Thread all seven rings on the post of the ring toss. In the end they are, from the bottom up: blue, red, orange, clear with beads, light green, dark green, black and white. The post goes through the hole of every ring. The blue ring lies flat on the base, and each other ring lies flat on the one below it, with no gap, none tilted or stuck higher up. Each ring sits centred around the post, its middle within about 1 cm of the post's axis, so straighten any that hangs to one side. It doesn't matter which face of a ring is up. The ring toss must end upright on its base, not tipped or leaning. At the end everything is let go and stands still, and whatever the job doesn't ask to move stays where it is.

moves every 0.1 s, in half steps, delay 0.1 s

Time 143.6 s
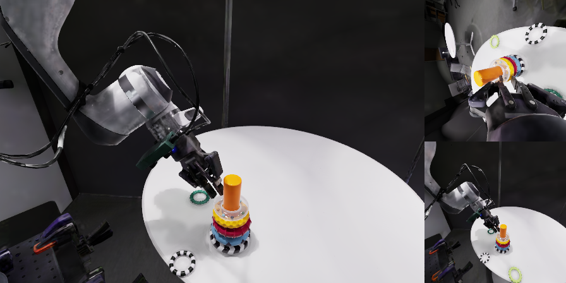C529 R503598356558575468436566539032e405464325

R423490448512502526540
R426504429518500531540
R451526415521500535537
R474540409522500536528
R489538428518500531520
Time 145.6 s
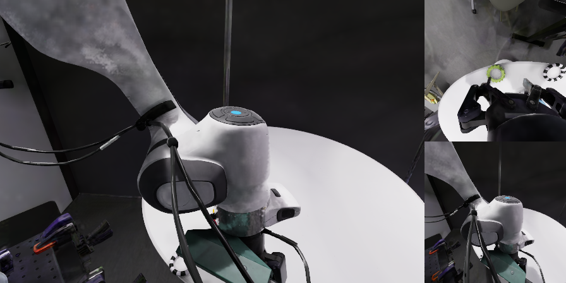C529 R516619314508600497415509553088e429473312

R535550493506494514500
R523542498505496512500
R517538502506496510500
R512536504504498509500
R510536503504498509500
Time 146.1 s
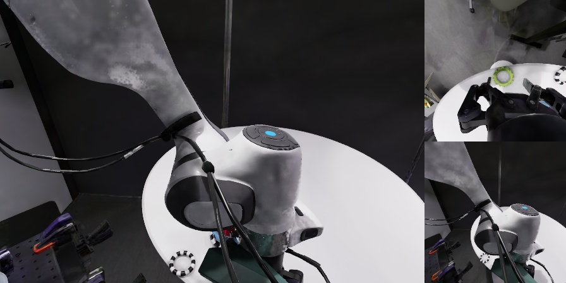C529 R522624311504600498414504551088e435478310

R510538503504498509500
R508536502504498509500
R504536504505498507500
R502536505504498506500
R501530507504498506500
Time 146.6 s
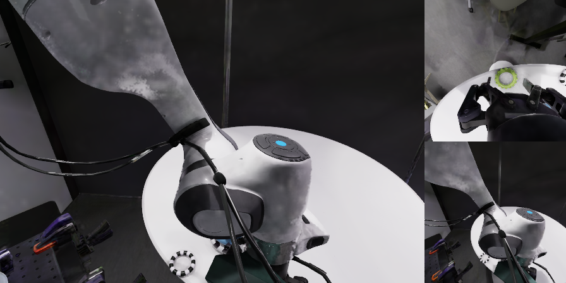C529 R523627310502600499414503551088e438480310

R501526507504498506500
R501522507504498506500
R501520507504498504500
R498520508504498504500
R498520508504498506500
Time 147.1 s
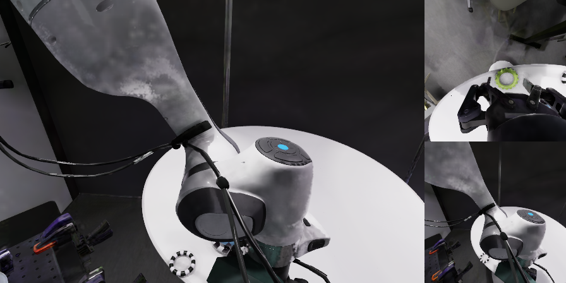C529 R523628310502600499414502551088e439482310

R497520505
R500514504
R501508503
hold
hold
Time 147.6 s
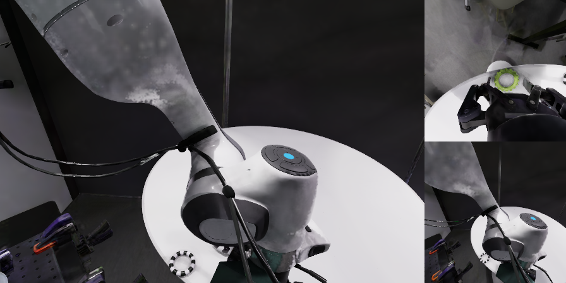C529 R523631311499600501414499551088e441483310

R500496500
R498496499
R497496501
R497496501
R497496501
R497496501
R497496501
R498496499
R496496498498500499460
R496496498498500499460
R496496498498500499460
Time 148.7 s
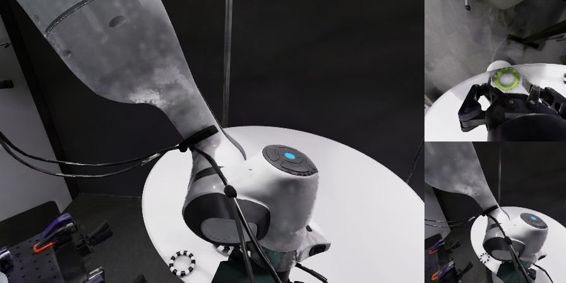C529 R523631311499600501414499550080e441484310

R497496496498500499460
R495500497500500500460
R493502496500500500460
R495502497500500500460
R496500498500500500460
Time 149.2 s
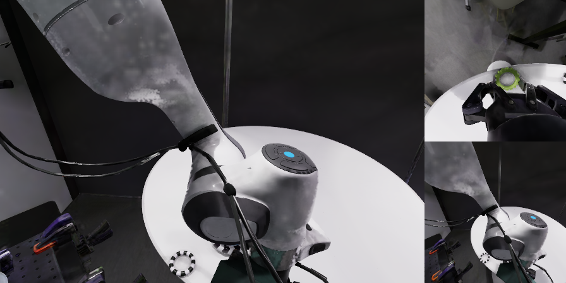C529 R523631311499600500414499550065e441483310

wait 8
R503494499
R503488499
R500464504
R496442507
R489408517500502500490
R481382524
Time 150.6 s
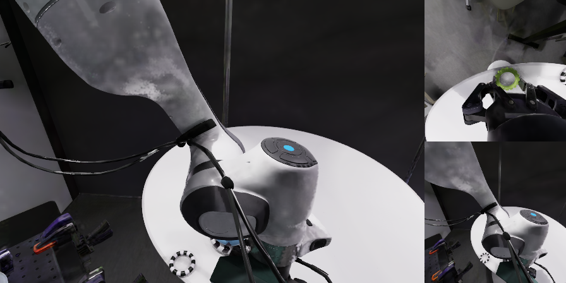C529 R523627311500600501414500550065e438481310

R474358534
R468344542497506501490
R463340547497506501490
R462340550497508501490
R462346553497508501490
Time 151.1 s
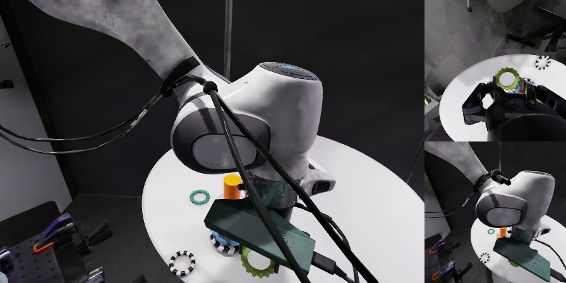C529 R521602318500600501414500551065e424470310

R463352555497508501490
R467378566497508501490
R468400578497508501490
R471442586497508501490
R475474586497506501490
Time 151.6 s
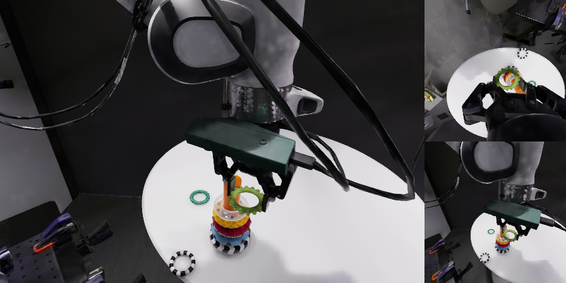C529 R515578330500600501415500553065e408462310

R482496576496506503490
R488512561496506503490
R493516546496506503490
R497518537
R503520530
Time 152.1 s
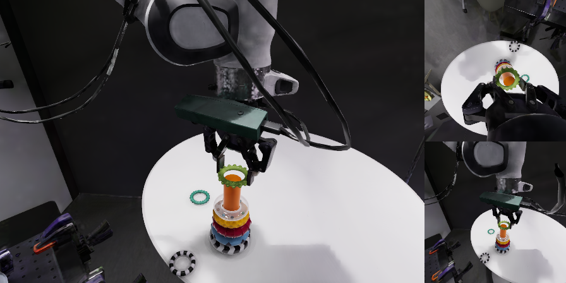C529 R510576342500600501416499555065e405461311

R506520528
R510518525
R512516526
R513516527
R513516527
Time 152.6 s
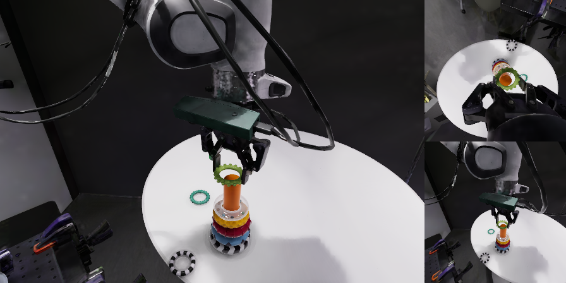C529 R508578346498600501417498555065e406462312

R515514523
R518512518
R518510513
R519510512
R519508512
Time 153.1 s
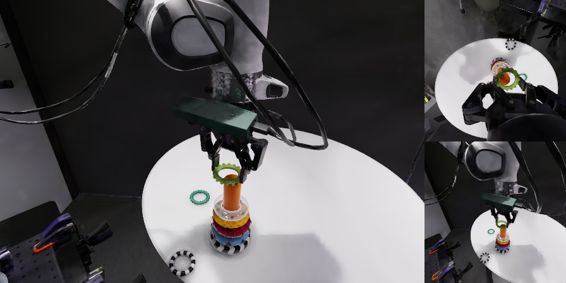C529 R508579348498600501417498555065e406462313

R519508512
R517508511
R513504509
R513502506
R510498503
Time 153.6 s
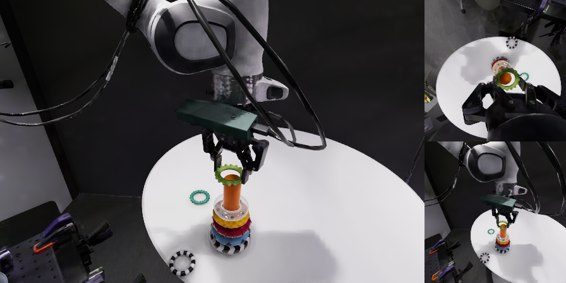C529 R509580349499600500417499556065e407462313

R504496500
hold
R496498498
R495498497
R495498497
R495498497
R495498497
R495498497
R495498497
R495498497
R496498498
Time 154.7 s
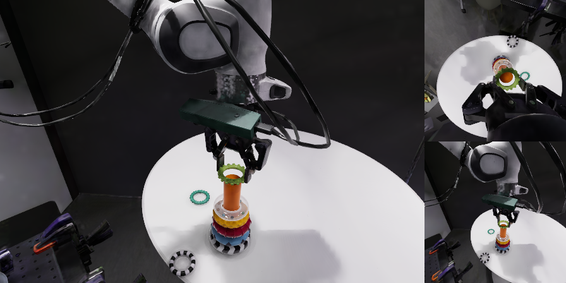C529 R510580349499600500417500556065e409463314

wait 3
R498500499
R498504499
R498512499
R500522500
R500538500
R502552501
R506566501
R510572503
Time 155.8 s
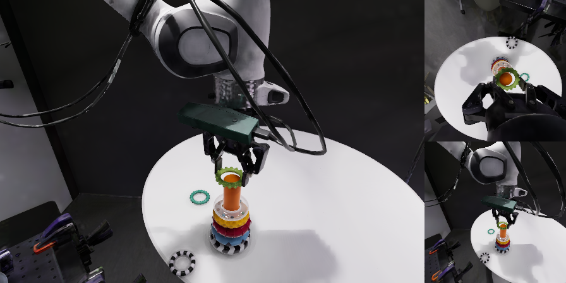C529 R509582349498600500417499556065e409463314

R508572502
R504578502
R505566503
R507550504
R507540504
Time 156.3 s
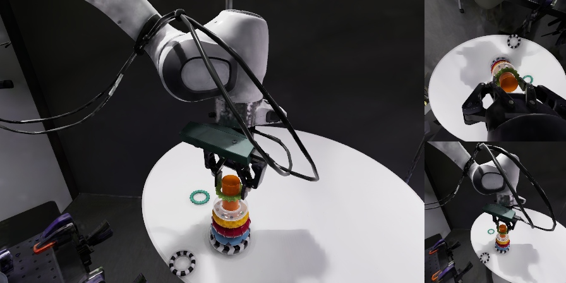C529 R509592349498600499417498556065e414465316

R507534504
R507528504
R505528503
R502530501
R502528501
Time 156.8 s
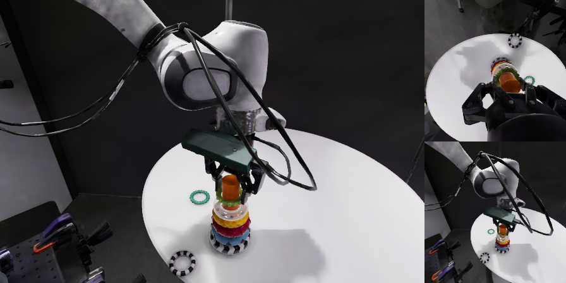C529 R510595349498600500417499556065e415466316

R502526501502500496523
R504522502502500496523
R505518503502500496523
R505516503502500496516
R507516504502500496508
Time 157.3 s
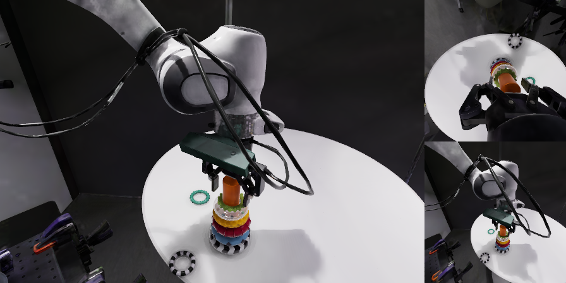C529 R509596349498600500417499556085e416466316

R505514503
R504510502
R502506501
hold
hold
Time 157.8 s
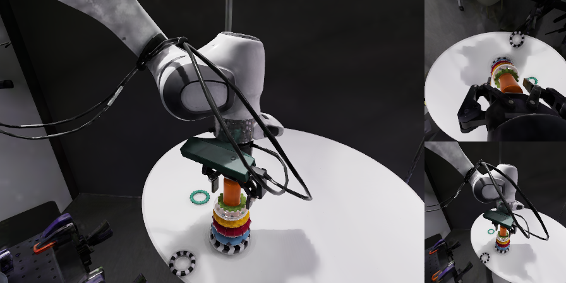C529 R510599349499600500417500556088e417467317

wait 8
R499492502
R498486504
R504476518
R507468530
R513466555499500502500
R514466576
R505486592496502504500
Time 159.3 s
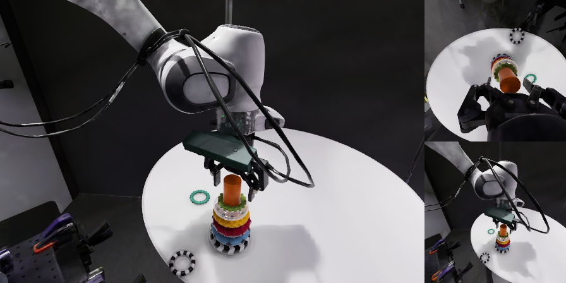C529 R512595353501600501417501555088e416467318

R498506597496502504500
R497524581494500504500
R487546567494500504500
R480558557492502503500
R476562553493502501500
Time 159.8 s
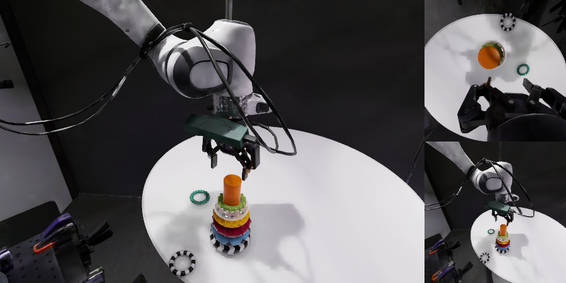C529 R509595369500600500416500555088e418468322

R470568552
R462574548
R455578545
R466562528
R463562524
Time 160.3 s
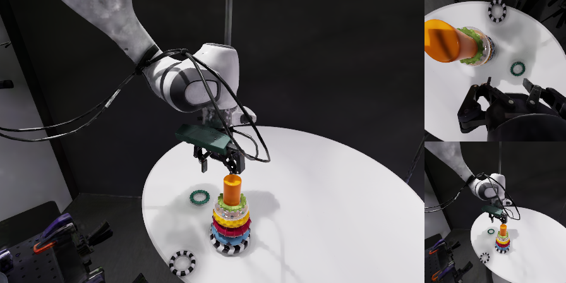C529 R501606379500600499416500555088e421472327

R459566524501502498500
R454572526
R463558520
R467558517
R473552513500504500500
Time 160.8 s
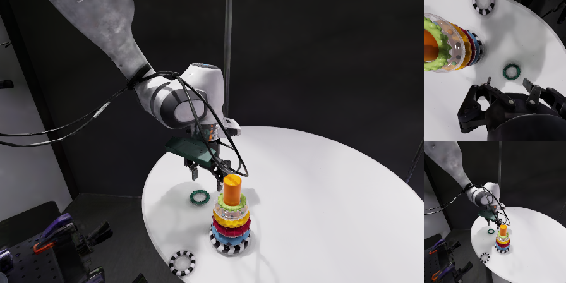C529 R494617383500600500416500555088e423474331

R476552513
R476548513
R481538511
R487534509
R489530508
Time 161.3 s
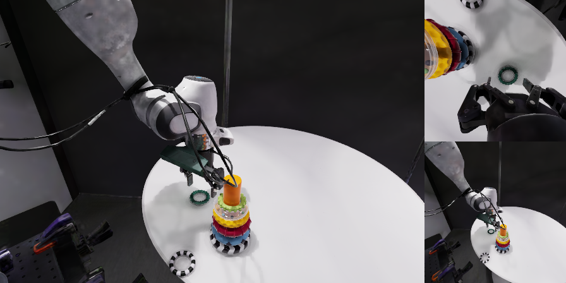C529 R490624385499600500417499556088e425477334

R490528506
R490530506
R490530506
R491524504
R494524504
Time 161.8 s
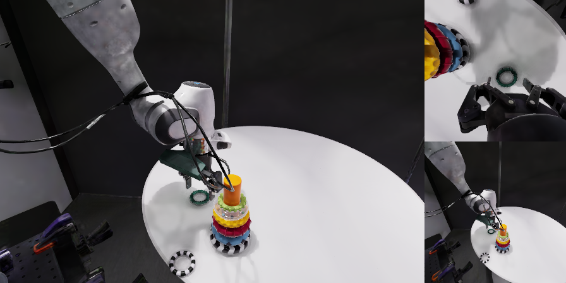C529 R489627386499600500417499556088e426478335

R496522503
R497518501
R497516501
R499512502
R499510502
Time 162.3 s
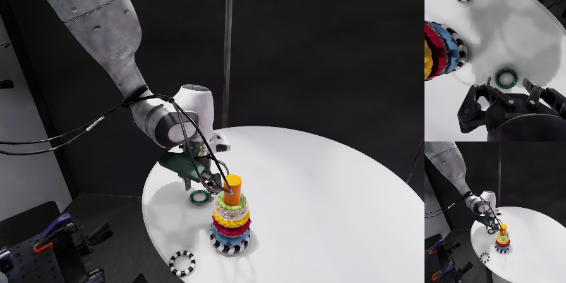C529 R488629386499600500417499556088e427479336

R499510502
R499510502
R499510502
R499508502
R500504504
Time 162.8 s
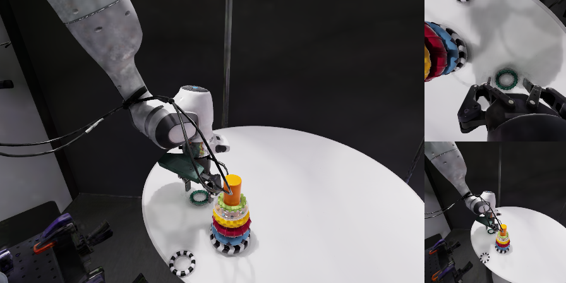C529 R488630385500600500417500556088e427479336

R501502503
hold
R504498502
R504498502
hold
hold
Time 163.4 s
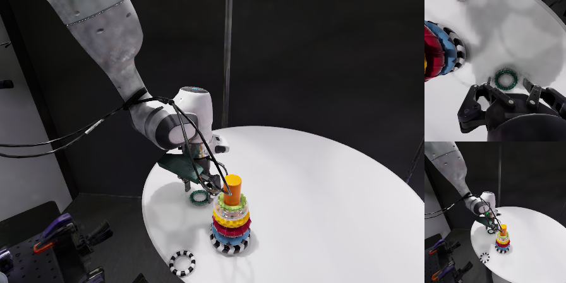C529 R488630386500600500417500556088e427480336

hold
hold
hold
R499500497502500501460
R498500499502500501460
R498500499500500500460
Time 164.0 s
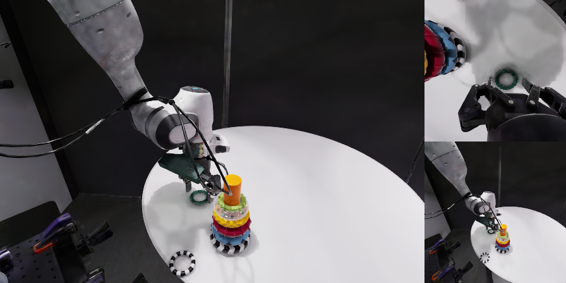C529 R488630386500600500418500557080e427480336

R498500499500498500460
R498500499500498500460
R498502499500498500460
R498502499500498500460
R498502499500498500460
